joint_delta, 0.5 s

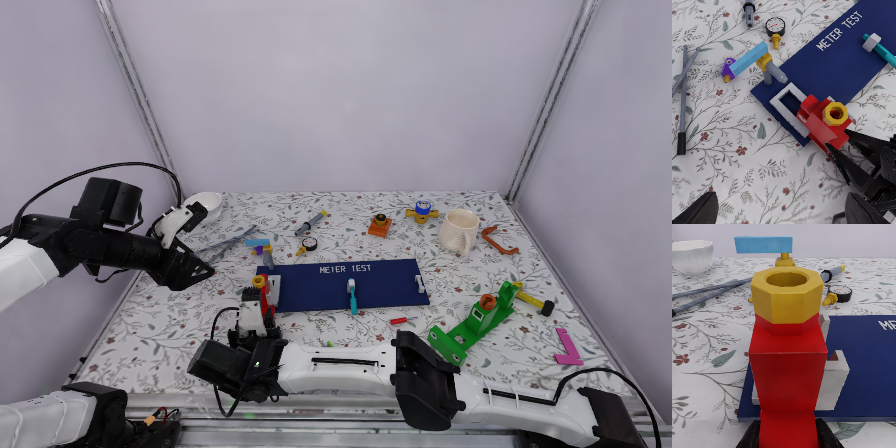R joints 82 174 159 -37 70 50, 245 188 47, 96 7 -25, 8 -100 0, 28. L joints -11 58 52 -46 19 22, 255 292 205, 51 -44 -74, -65 -76 0, 75. Camera -173 6 660, 77 2 -64, 1 -100 -2

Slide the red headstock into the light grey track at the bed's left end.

R491476455529492495472 L500500500500500500499
